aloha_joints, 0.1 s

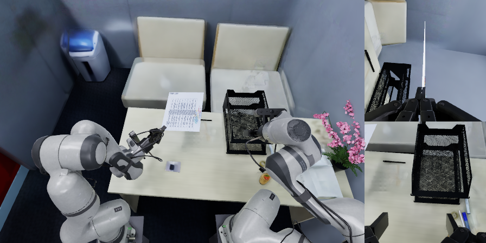R joints 48 -84 -36 -155 -53 100 32, 352 -367 402, 49 -1 -87, -2 -100 0, 88. L joints 23 15 -29 -157 -140 97 79, 498 69 217, 71 -70 11, 3 19 98, 2. Camera -143 -1 1271, 54 -3 -84, -2 -100 2
[0.394, 0.269, -0.501, -2.734, -2.437, 1.689, 1.386, 0.02, 0.838, -1.469, -0.637, -2.709, -0.918, 1.748, 0.567, 1.00]

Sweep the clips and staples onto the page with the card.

[0.316, 0.302, -0.565, -2.665, -2.568, 1.749, 1.419, 0.00, 0.837, -1.473, -0.629, -2.714, -0.914, 1.747, 0.566, 1.00]
